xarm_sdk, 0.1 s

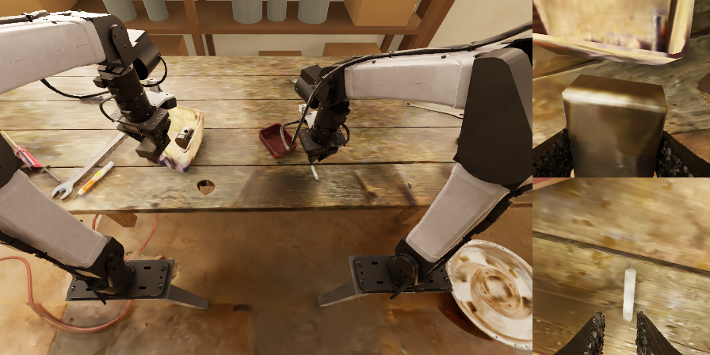R 286 -146 62, 3 2 -100, 23 -97 -1, 22. L 292 264 127, 0 7 -100, -31 -95 -6, 49. Camera -89 0 555, 54 -2 -84, -2 -100 1
right.set_servo_cartesian([285.9, -146.1, 62.2, -179.5, -1.9, 13.1])
right.set_gripper_position(198)
left.set_servo_cartesian([291.9, 263.7, 127.1, -176.3, 1.5, -17.9])
left.set_gripper_position(440)

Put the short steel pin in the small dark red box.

right.set_servo_cartesian([279.8, -152.1, 46.0, -179.7, -0.7, 12.6])
right.set_gripper_position(276)
left.set_servo_cartesian([270.1, 266.6, 117.0, -172.2, -4.1, -15.9])
left.set_gripper_position(54)
